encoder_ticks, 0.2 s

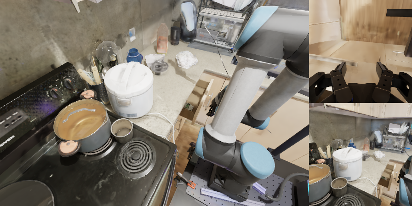R joints -269 -66 148 -187 -78 91, 190 -380 112, 20 -24 -95, 0 97 -24, 58. Camera 222 343 885, 32 -58 -75, -88 -48 0
-1013,1303,3732,-75,1156,3083,58

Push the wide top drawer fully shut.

-1018,1342,3724,-95,1156,3078,58
